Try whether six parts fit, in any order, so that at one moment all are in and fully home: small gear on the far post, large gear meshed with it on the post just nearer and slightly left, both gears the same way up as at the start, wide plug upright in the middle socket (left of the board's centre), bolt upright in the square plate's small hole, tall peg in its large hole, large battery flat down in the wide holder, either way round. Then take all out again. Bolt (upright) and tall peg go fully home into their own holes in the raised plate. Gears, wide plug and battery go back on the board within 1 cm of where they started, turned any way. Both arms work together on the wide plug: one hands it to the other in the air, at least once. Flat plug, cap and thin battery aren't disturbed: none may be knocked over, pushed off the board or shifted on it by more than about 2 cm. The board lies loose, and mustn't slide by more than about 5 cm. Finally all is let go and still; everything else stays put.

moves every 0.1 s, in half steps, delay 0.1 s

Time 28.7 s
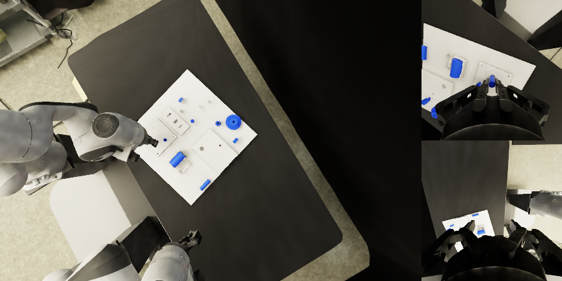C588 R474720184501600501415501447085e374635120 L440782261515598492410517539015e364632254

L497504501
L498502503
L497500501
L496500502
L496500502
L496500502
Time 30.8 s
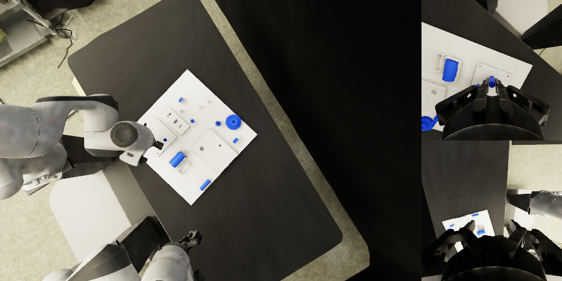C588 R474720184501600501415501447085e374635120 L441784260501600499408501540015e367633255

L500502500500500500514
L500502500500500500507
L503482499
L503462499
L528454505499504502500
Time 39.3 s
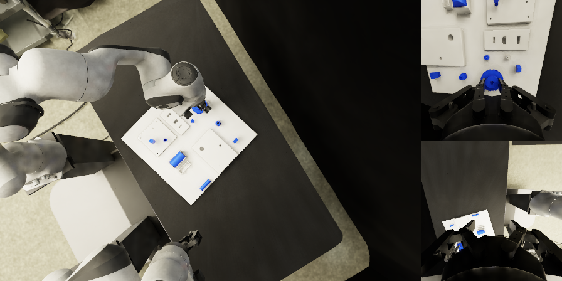C588 R474720184501600501415501447085e374635120 L487783295507599491428512568031e387654280

L503508502
L504502501
L504500498
L505502496
L505502496
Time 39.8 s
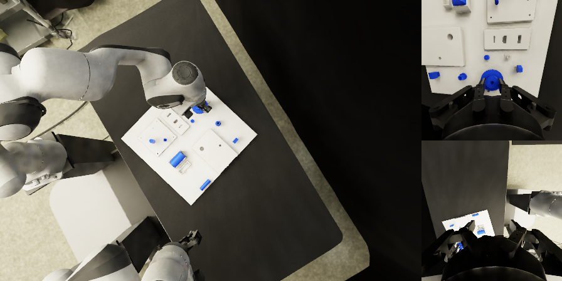C588 R474720184501600501415501447085e374635120 L487784295507599490428512568031e388655281

L504504498504500505490
L502506501507500507490
L503508502511500512490
L503508502511500512490
L502506501507500507490
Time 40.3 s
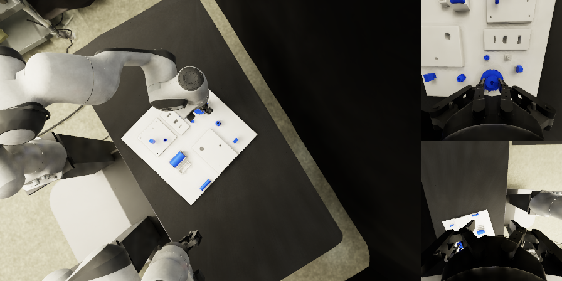C588 R474720184501600501415501447085e374635120 L487785294502600495428505569031e390655279

hold
hold
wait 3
L502510501502500501490
L502518501502500504490
L503522499
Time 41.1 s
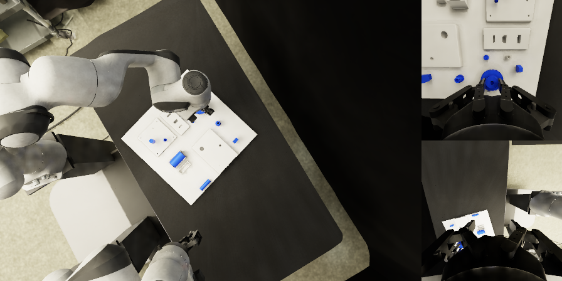C588 R474720184501600501415501447085e374635120 L487786294499600497427501569031e391656278

L503518499
L500508500502500501514
L502504501503500499512
L502504501502500501512
L500504500500500500512
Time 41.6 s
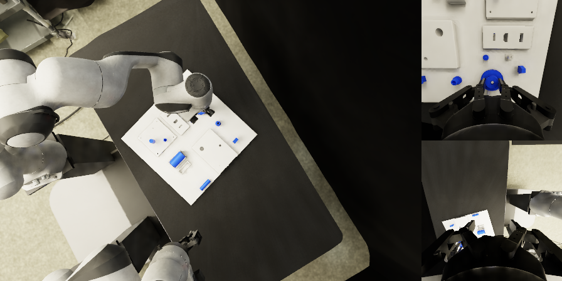C588 R474720184501600501415501447085e374635120 L487789294498600498428500569035e393658278

L500488500
L500470500
L519462482
L537468460
L537486460
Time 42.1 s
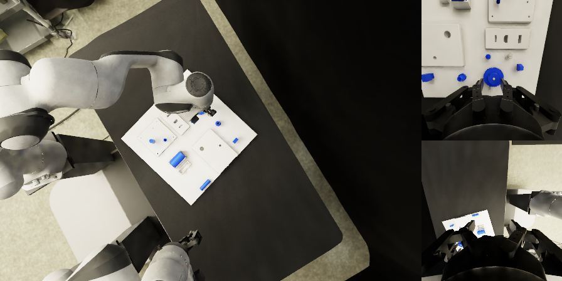C588 R474720184501600501415501447085e374635120 L490784292499600498428500569043e392656277

L536498464
L534502475501498498500
L538502468
L530502470
L515502488
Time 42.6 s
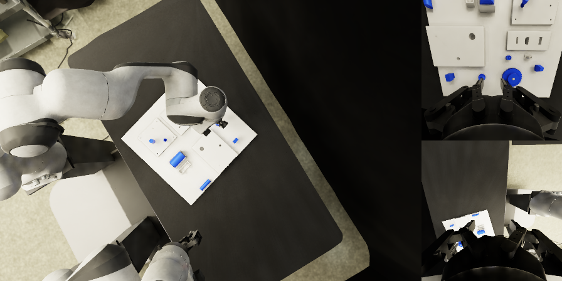C588 R474720184501600501415501447085e374635120 L500782282500600498427501569043e397660273

L512506496502500501488
L511510491502500501488
L514510486500500500490
L512510489
L509508497
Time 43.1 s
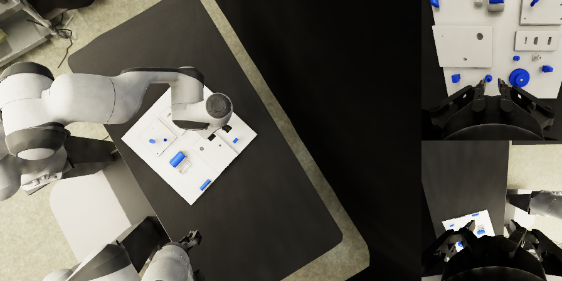C588 R474720184501600501415501447085e374635120 L503784279499600499427501569031e400662272

L510508492
L511508491
L509506494
L504504501
hold
